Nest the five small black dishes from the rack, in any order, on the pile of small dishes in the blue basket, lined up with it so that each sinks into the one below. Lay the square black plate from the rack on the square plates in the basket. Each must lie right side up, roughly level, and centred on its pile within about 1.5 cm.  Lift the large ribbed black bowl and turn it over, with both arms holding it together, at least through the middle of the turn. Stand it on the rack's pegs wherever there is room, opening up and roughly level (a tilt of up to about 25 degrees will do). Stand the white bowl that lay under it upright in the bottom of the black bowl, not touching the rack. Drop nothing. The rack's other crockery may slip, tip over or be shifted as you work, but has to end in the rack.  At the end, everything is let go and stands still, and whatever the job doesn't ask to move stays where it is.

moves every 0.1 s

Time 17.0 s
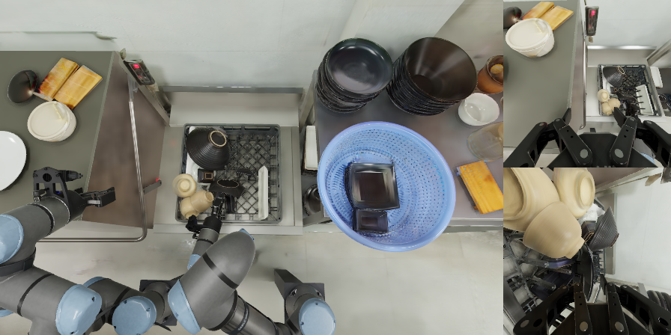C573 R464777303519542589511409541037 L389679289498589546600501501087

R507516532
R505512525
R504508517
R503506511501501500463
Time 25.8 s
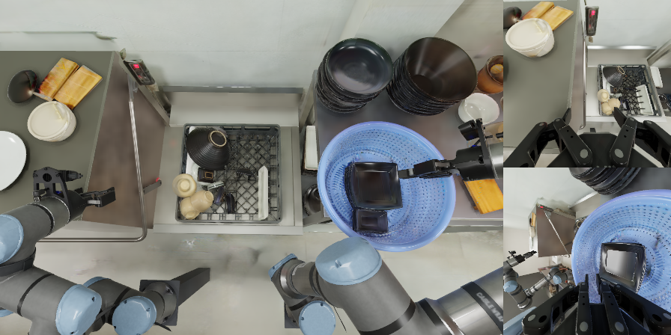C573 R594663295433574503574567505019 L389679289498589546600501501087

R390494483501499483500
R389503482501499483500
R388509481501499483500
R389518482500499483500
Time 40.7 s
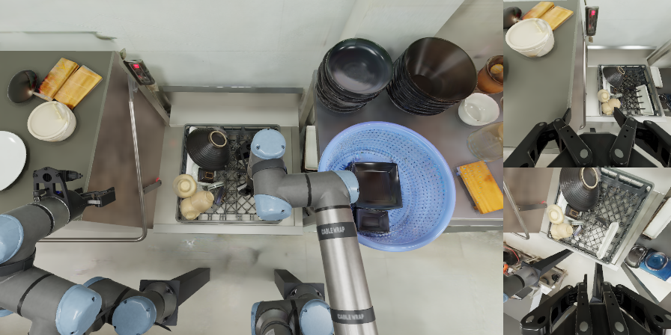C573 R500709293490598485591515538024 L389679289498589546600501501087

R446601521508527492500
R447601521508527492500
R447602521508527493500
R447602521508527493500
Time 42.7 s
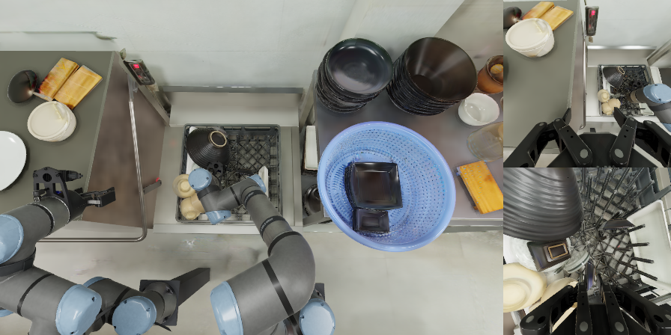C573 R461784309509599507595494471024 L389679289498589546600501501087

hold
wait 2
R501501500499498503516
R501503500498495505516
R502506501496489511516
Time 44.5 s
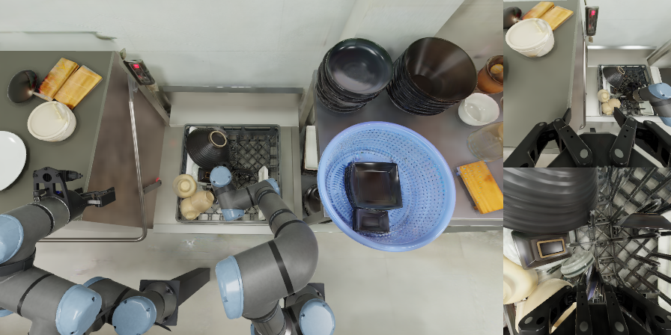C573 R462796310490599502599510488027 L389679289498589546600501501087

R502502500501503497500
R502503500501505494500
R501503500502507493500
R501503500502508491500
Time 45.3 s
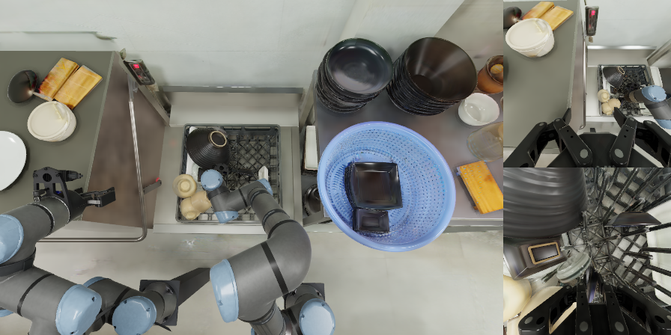C573 R463797310502600506597499477027 L389679289498589546600501501087

R500503501502508492500
R500503501502506494473
R500503500501504496473
R500503500501502498473
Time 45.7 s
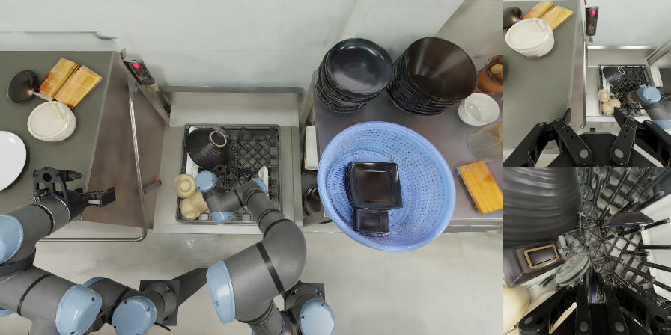C573 R463798310508599507596494472021 L389679289498589546600501501087

R500502500
R500502500500500500485
R500501500500500500488
R500501500500500500488
R500500499498501496488
R500499498496502492490
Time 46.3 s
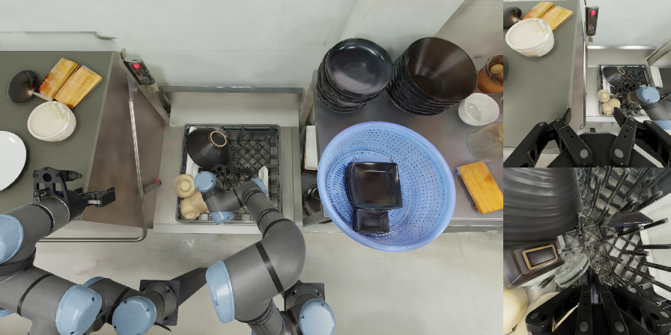C573 R463798310509599507596494472012 L389679289498589546600501501087

R500497496491503484490
R500495495487504477490
R500493493484505471490
R500491493482506466490
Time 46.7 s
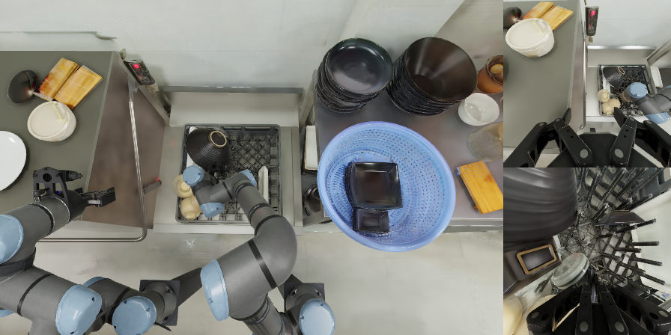C573 R463797309526596497592474470009 L389679289498589546600501501087

R500481493484505469490
R500473493486504473491
R501460493491503481493
R502451494494502488494
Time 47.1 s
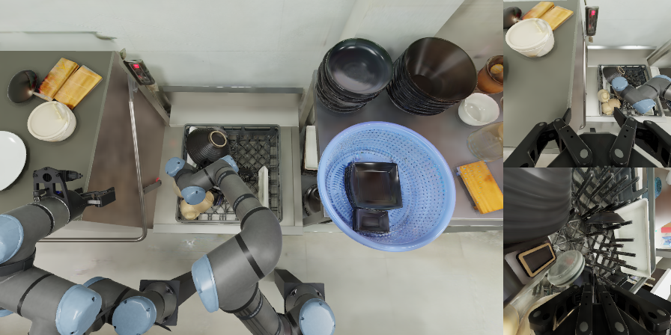C573 R463792308547587484582450471005 L389679289498589546600501501087

R507440495497500494495
R513431495498498498495
R523421492497493504495
R531415489496489508495
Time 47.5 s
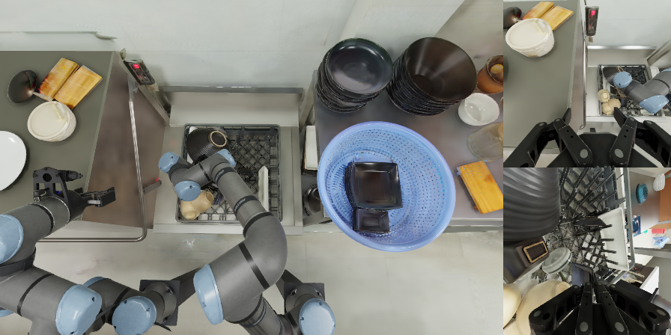C573 R465776306550585483581447474004 L389679289498589546600501501087

R540410484494484511495
R546407481492480514495
R550405479491477516495
R552404477491475517495
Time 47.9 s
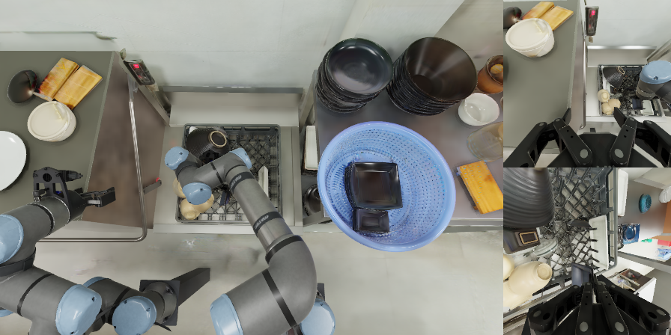C573 R474757303544588485588454487004 L389679289498589546600501501087

R553403476491474518495
R553403475491474518495
R553403475490474518495
R553403475490474518495
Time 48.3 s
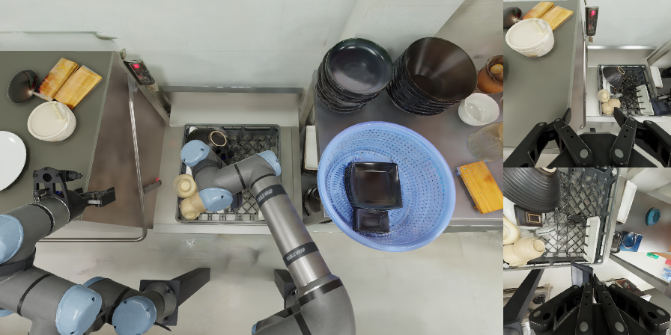C573 R487733298534593486594468510005 L389679289498589546600501501087

R553403475490474518495
R553403475491474518495
R555403475491474519495
R556404475491474519495
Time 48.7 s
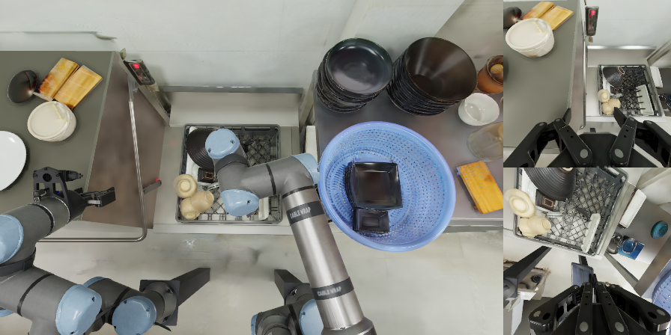C573 R501707292521596483592486536005 L389679289498589546600501501087

R560407475491474519495
R563409475490473519495
R568413475490473519495
R572416475490472520495
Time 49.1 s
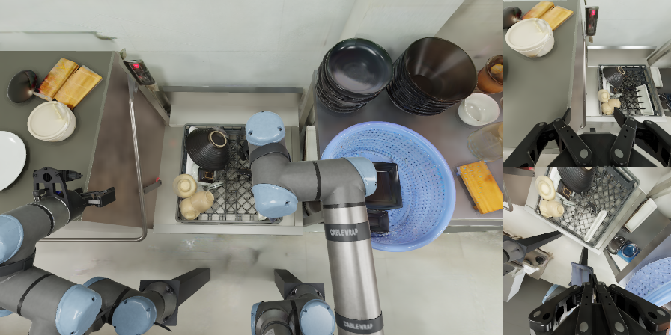C573 R514688287512597479585501553005 L389679289498589546600501501087

R579424475490472520495
R585431475490472520495
R592443476490472520495
R598454478490472520495
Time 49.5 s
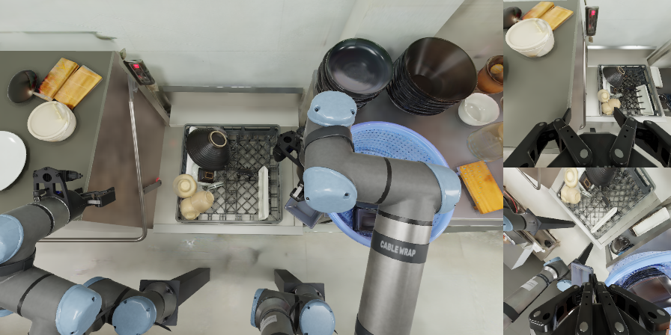C573 R536668281501596471566522572005 L389679289498589546600501501087

R603472480490472520495
R607487481490472521495
R605509483489471522495
R602527485489470522495
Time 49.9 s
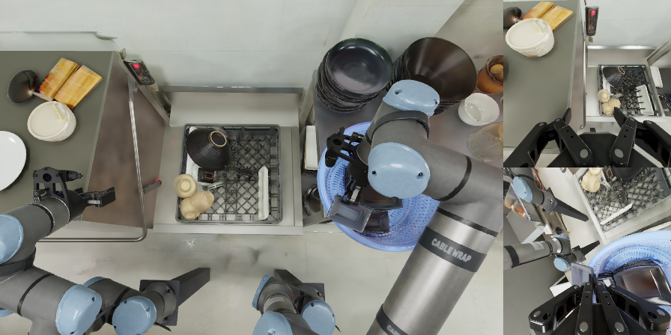C573 R561664277493592461542538583005 L389679289498589546600501501087

R588544488489471521495
R576555490490473519495
R557554493492478516495
R542549494493483512495
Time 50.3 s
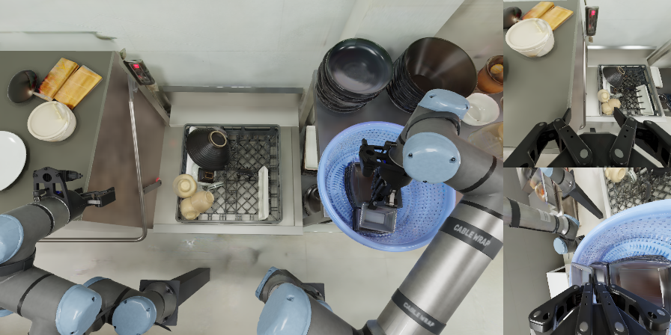C573 R580676275489587452516550585005 L389679289498589546600501501087

R526535496496489508495
R515523497497493505495
R508513499499497503495
R504507499
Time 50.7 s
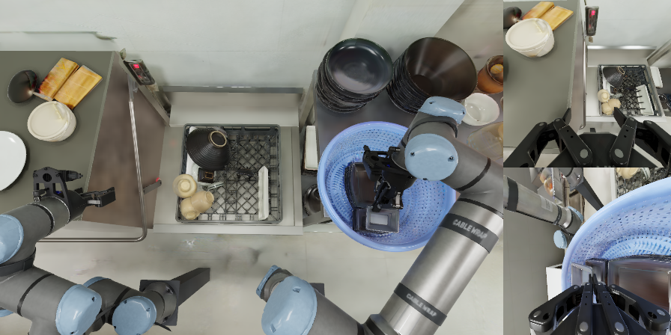C573 R585682275488585448507553585005 L389679289498589546600501501087

R502504500
R501502500
hold
hold
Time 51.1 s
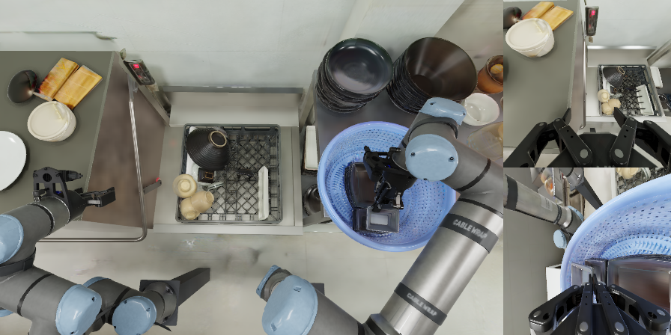C573 R585683275487585448506553585005 L389679289498589546600501501087

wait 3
R500506500499500499495
R501511501499500498495
R501521501499501496495
R501529502499501495495
R501529502500501496495
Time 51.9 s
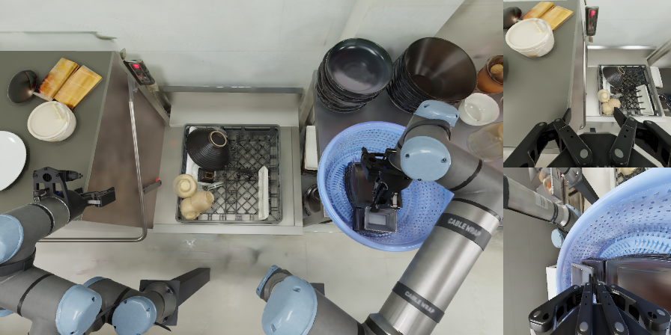C573 R586687275489584448508553584005 L389679289498589546600501501087

R500527501500501496495
R500519500
R500512500
R499506499500500499514
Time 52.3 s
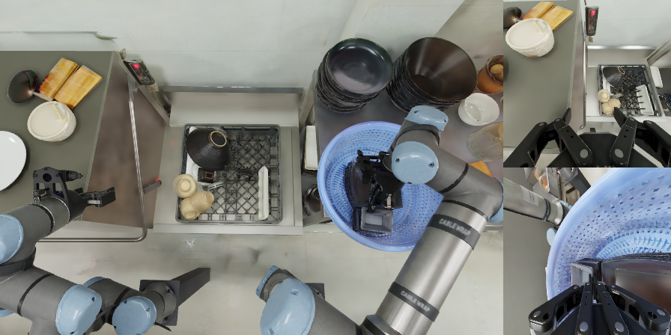C573 R586693275490585448510553584005 L389679289498589546600501501087

R499501498500500500513
R499499497500500500513
R499497496500500500513
R499498496
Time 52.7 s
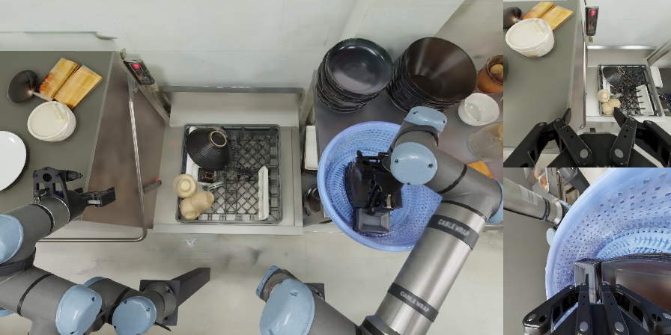C573 R586693275490585448510553584018 L389679289498589546600501501087

R499498497
R500498497
R500499498
R500499498
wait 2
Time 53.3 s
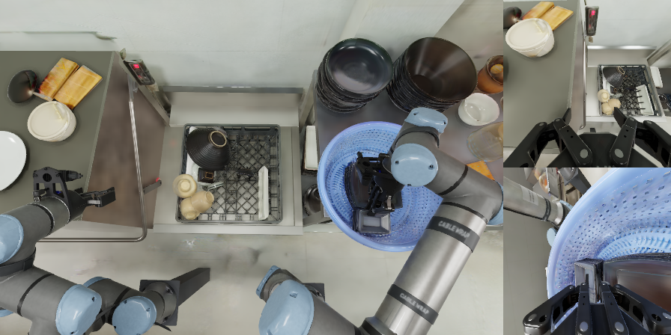C573 R586693274490585448510553584018 L389679289498589546600501501087

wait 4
R500492504
R501485508
R501465511
R501448514
R486435505503500499506
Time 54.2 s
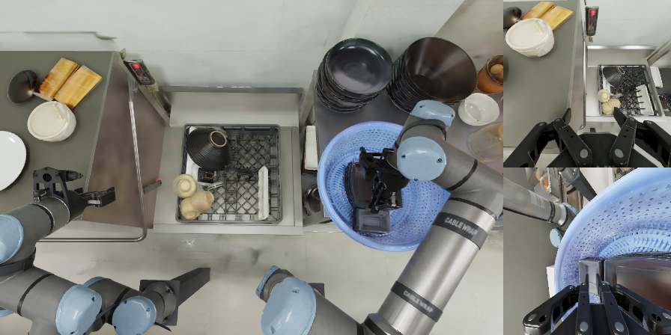C573 R586685276490585448510553584018 L389679289498589546600501501087

R470426495507500499506
R447432487512501498506
R428438482516501498506
R411454485521501497500
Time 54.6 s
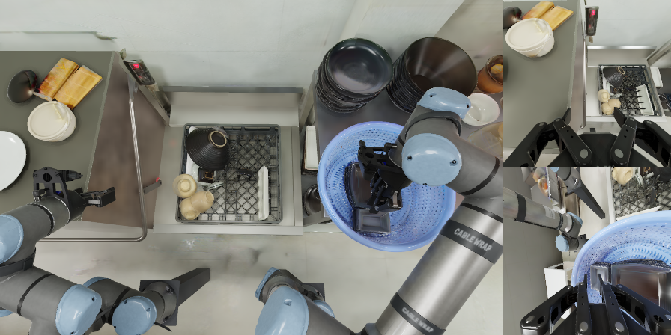C573 R575669274491589455511546588024 L389679289498589546600501501087

R400468490524502497500
R393483496527502497500
R390494502528502497500
R390506508529502497500
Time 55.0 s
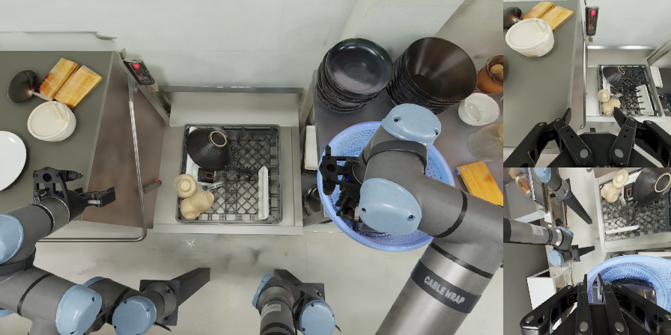C573 R554664272493596472513529595024 L389679289498589546600501501087

R390516513530502497500
R397532519530502497500
R403546524530501498500
R415561529528501498500
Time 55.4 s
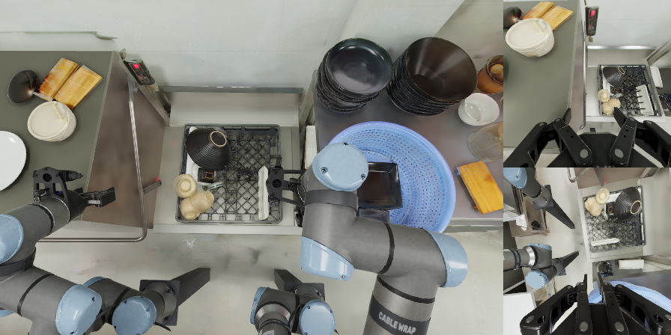C573 R526670277497600499515501599024 L389679289498589546600501501087

R424573533527501498500
R436583536525501498500
R446589538523502498500
R455594540521502498500
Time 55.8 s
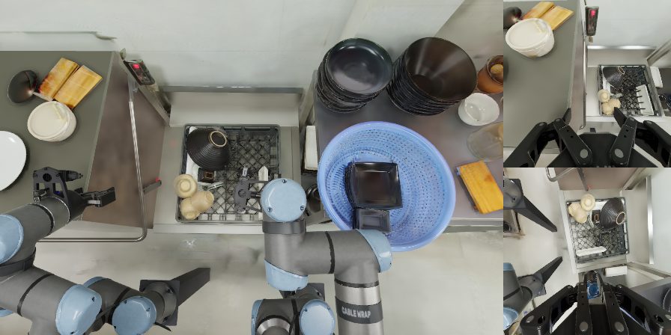C573 R511687284498598518516482597024 L389679289498589546600501501087

R462597540519501499500
R468600541518501499500
R472602541517501499500
R475603541517501498500
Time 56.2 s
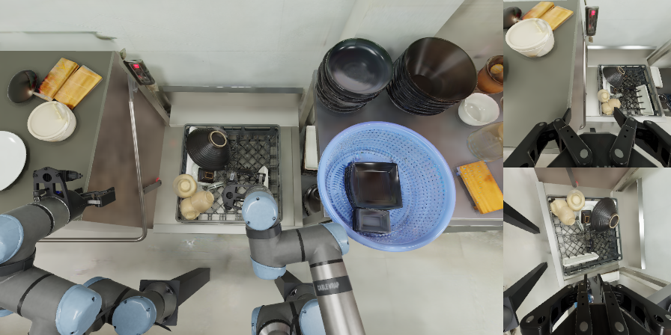C573 R502710295500594534516467593024 L389679289498589546600501501087

R477603540517501498500
R478603540516501498500
R478603539516501498500
R478603539516501498500
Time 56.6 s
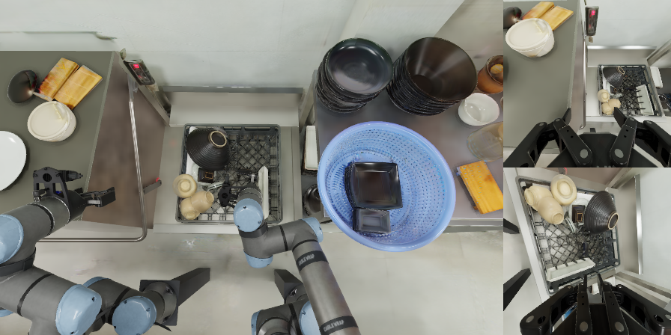C573 R497735305502589546517454587024 L389679289498589546600501501087

R479603539516501499500
R479603539516501499500
R479603539516501499500
R480598537515501499500
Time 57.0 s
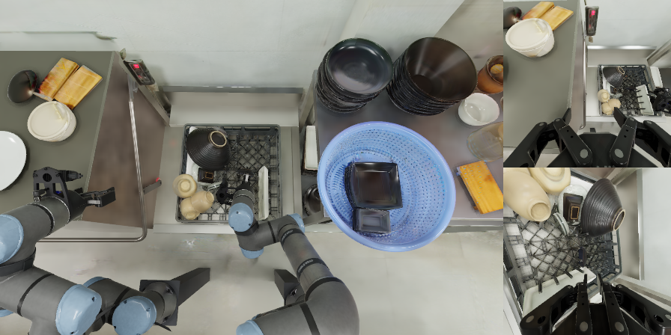C573 R491763317503581559517441579024 L389679289498589546600501501087

R481593535515501498500
R484576528512501499500
R487561523510501499500
R491541514507501499500
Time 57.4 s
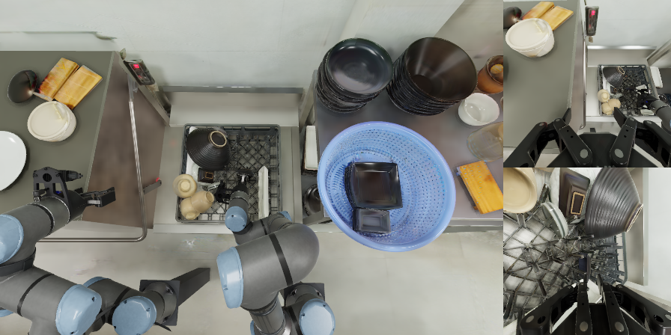C573 R487780323505574567516434573024 L389679289498589546600501501087

R494525509504500500500
R497513505
R498506502
R498503501
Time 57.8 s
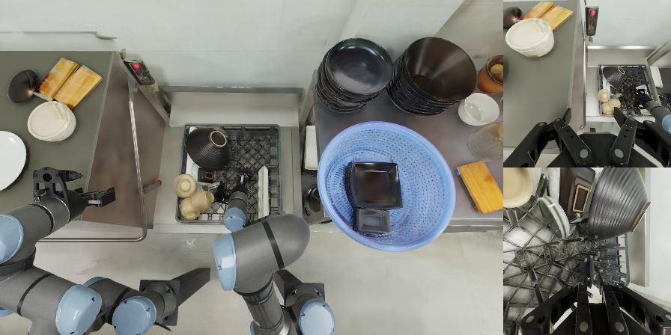C573 R486786325505572569516431571024 L389679289498589546600501501087

R499502501
hold
hold
hold
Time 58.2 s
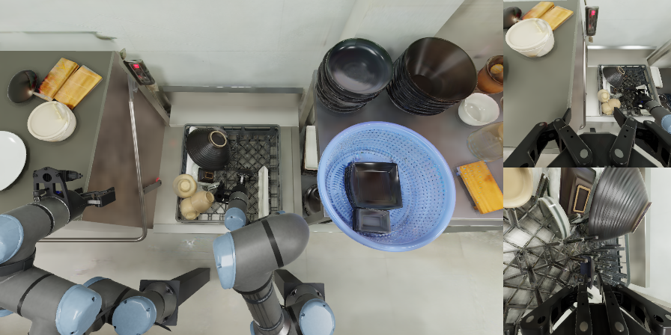C573 R486787326505572569516431571024 L389679289498589546600501501087

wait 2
R501504504501501499500
R501509509
R502517516503502499500
R502523522503503499500
R503524524503502499500
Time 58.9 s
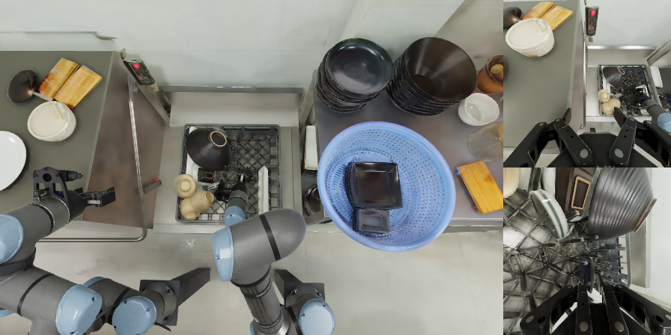C573 R486790329506571570517430569024 L389679289498589546600501501087

R503524523502502499500
R503518518
R502513512
R501508508501500500476
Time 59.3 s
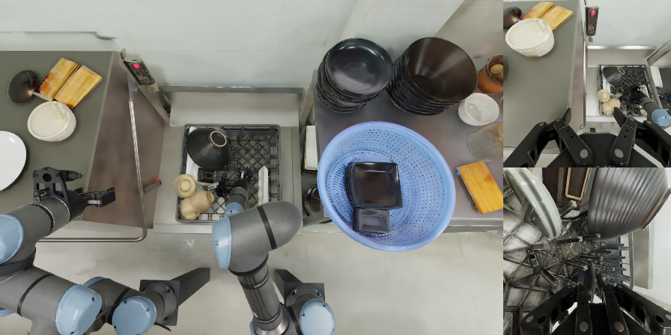C573 R487795334507570571517429568024 L389679289498589546600501501087

R501505505501500500476
R501503503501500500476
R500502502
R500501501500500500489
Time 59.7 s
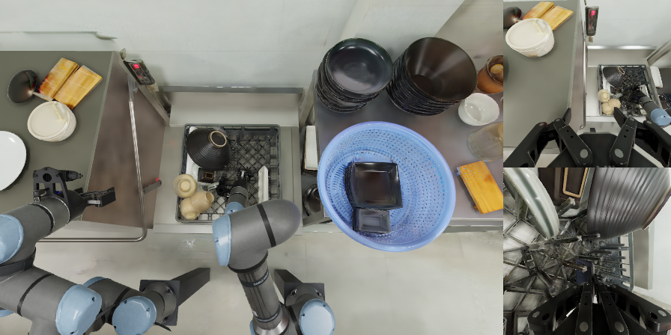C573 R487795335507569572517428567007 L389679289498589546600501501087

R500502500499500500493
R500494499499500500493
R500487499499500500493
R500475499
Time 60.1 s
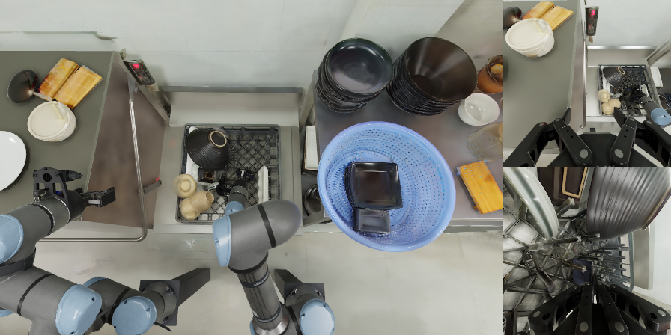C573 R487795335507570571517429568005 L389679289498589546600501501087

R500463499500500500495
R500450500
R501440500
R503430493498500501500
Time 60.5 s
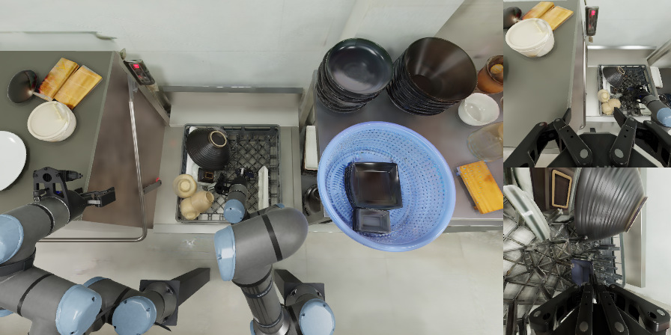C573 R487786335507570571517429568004 L389679289498589546600501501087

R506421486496500501496
R510414474492500502496
R514409464489499502496
R518406455486499502496
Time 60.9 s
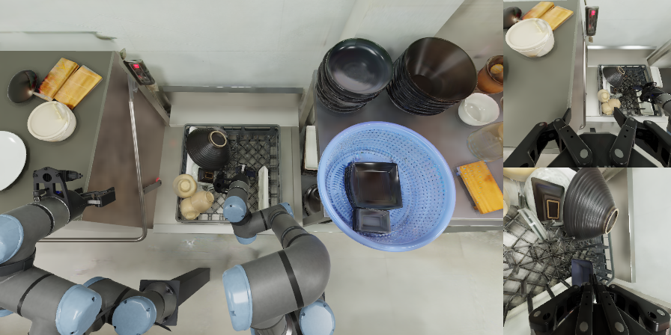C573 R488767331507573568517432571004 L389679289498589546600501501087

R520405449485499503496
R521404445484498503496
R522404443483498503496
R522404442483498503496 L505503505499499501500
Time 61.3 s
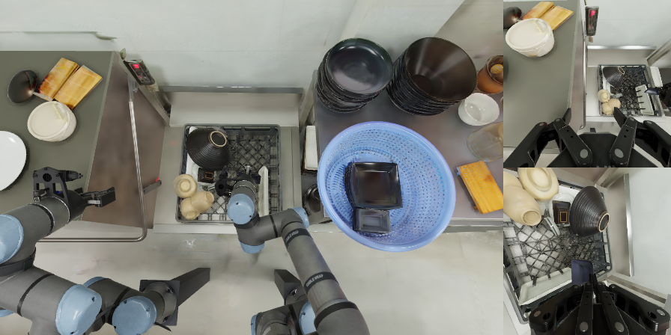C573 R494742318504583556518444581004 L389679289498589546600501501087

R522402443483498503496 L510506510
R522401443483498503496 L524514523496497503500
R522401443483499503496 L536521535494496505500
R523401442483499503496 L549528548492494507500
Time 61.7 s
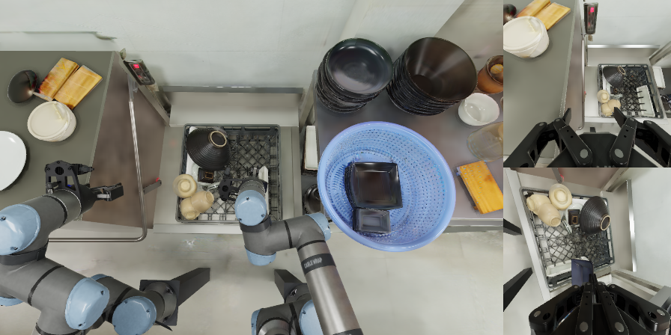C573 R498722307501589545518455588004 L392681292497589545600503502087

R524402442483499503496 L559534558491493509500
R528403443482498503496 L566538564490492510500
R532404443481498503496 L571540568489491510500
R539406444479498504496 L573542569489491511500
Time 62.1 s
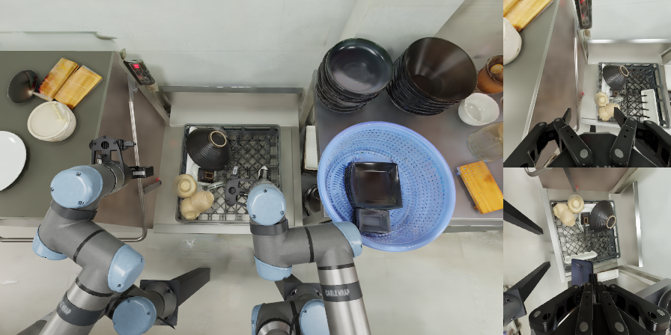C573 R506696293499596529517472594004 L408690308486593535599512508087

R545409445477498504496 L574543570489491511500
R556415448475497504496 L573546570489491511500
R565421451473497505496 L572548570489491511500
R577434457471497505496 L570552569488490511500
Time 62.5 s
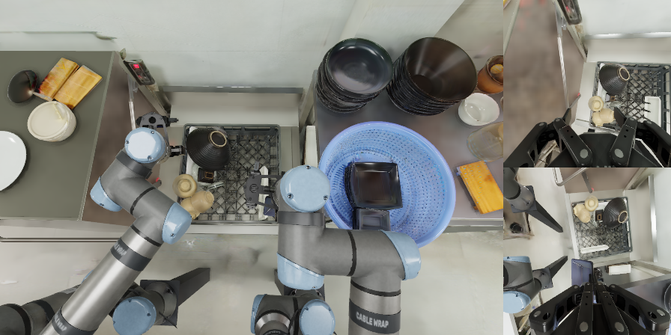C573 R519675281495600509516492598004 L425701325476594525597521514087

R587445463469497506496 L568556568488490511500
R596461471469497506496 L564563566488490511500
R602474477469497506496 L560568564488490512500
R606489483470497506496 L555575561488490512500
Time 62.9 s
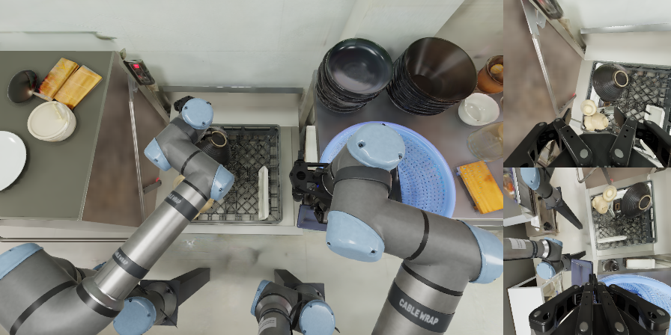C573 R541665274492598482513519597004 L441715342465593513593532520087

R608501488471497506496 L551580558487490512500
R607516494473497505496 L545586554487490512500
R605527498475497505496 L540590551487490512500
R594537502480498504496 L534595546487490511500
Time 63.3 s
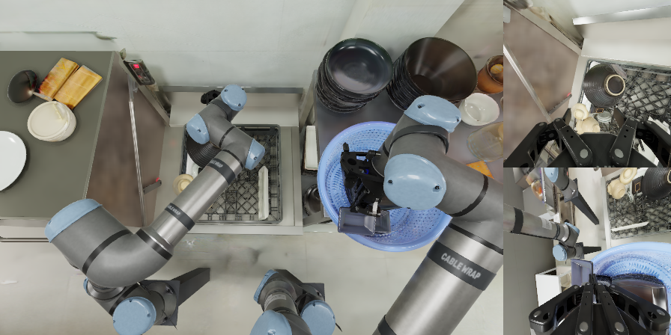C573 R567668273488591460510541591004 L452734355456590500587543523087

R584543504483498503496 L529598543488490511500
R566541505488499502496 L522596537489491510500
R551538506492499501496 L517592532489491510500
R534528504495499501496 L512577524491493508500
